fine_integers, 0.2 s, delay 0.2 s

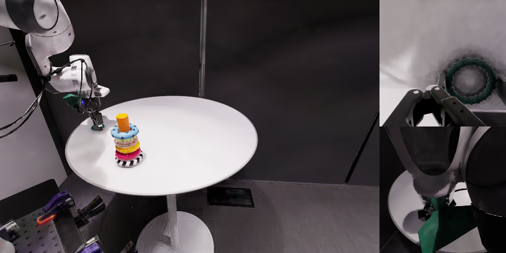R 447 462 8, 0 0 -100, 5 100 0, 65. Camera 185 -482 482, 61 63 -48, 72 -69 0
44742,46154,820,-856,-31383,7,6485

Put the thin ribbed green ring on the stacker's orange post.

44542,46091,1520,-843,-31363,48,2504
